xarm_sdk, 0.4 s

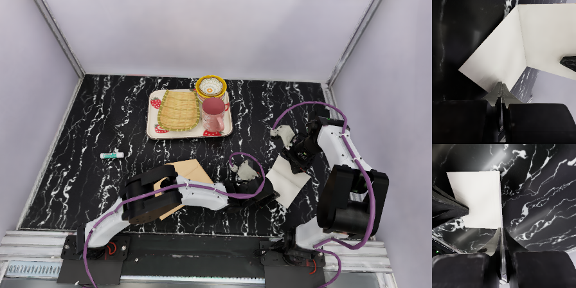R 259 -327 79, 11 27 -96, 78 -62 -9, 1. L 194 -271 14, 51 -62 -60, 26 -56 79, 0. Camera -128 -50 870, 52 -1 -86, 3 -100 2
right.set_servo_cartesian([259.4, -326.8, 79.2, -174.8, -15.9, 50.2])
right.set_gripper_position(10)
left.set_servo_cartesian([194.4, -271.2, 14.0, 127.4, -7.0, 34.2])
left.set_gripper_position(0)

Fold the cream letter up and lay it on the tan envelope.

right.set_servo_cartesian([256.0, -322.8, 80.1, -183.1, -16.7, 53.1])
right.set_gripper_position(0)
left.set_servo_cartesian([183.7, -177.2, 78.5, 130.3, -11.7, 33.1])
left.set_gripper_position(399)
